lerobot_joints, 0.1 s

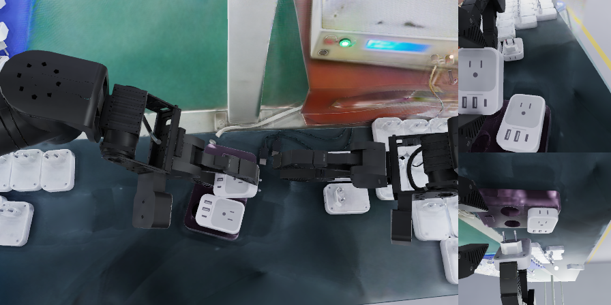R joints -81 -69 114 -101 39 -38 -16, 360 -99 109, 13 91 -40, 9 39 92, 45. L joints 94 133 81 -108 -21 -34 -35, 337 -17 120, -5 -66 -75, 14 74 -66, 82. Camera 168 3 757, 32 -1 -95, -3 -100 0
{"right_j1.pos": -81.1, "right_j2.pos": -69.4, "right_j3.pos": 114.0, "right_j4.pos": -100.6, "right_j5.pos": 39.1, "right_j6.pos": -37.8, "right_j7.pos": -16.2, "right_grip.pos": 42, "left_j1.pos": 93.6, "left_j2.pos": 133.2, "left_j3.pos": 80.9, "left_j4.pos": -107.7, "left_j5.pos": -21.1, "left_j6.pos": -33.9, "left_j7.pos": -35.3, "left_grip.pos": 76}

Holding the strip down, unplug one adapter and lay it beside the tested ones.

{"right_j1.pos": -80.9, "right_j2.pos": -70.1, "right_j3.pos": 113.8, "right_j4.pos": -98.8, "right_j5.pos": 41.9, "right_j6.pos": -40.5, "right_j7.pos": -22.0, "right_grip.pos": 42, "left_j1.pos": 96.5, "left_j2.pos": 129.9, "left_j3.pos": 82.1, "left_j4.pos": -108.1, "left_j5.pos": -24.1, "left_j6.pos": -35.1, "left_j7.pos": -27.1, "left_grip.pos": 37}
